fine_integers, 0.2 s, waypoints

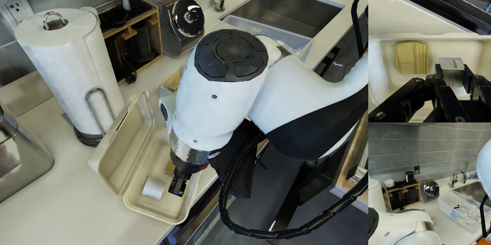R 415 578 88, 16 5 -99, -34 94 -1, 30. Camera 284 728 555, 38 -46 -80, -78 -63 0
41480,57834,8841,-5109,29306,356,2956

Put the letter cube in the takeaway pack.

42207,58524,4988,-5135,29255,434,0
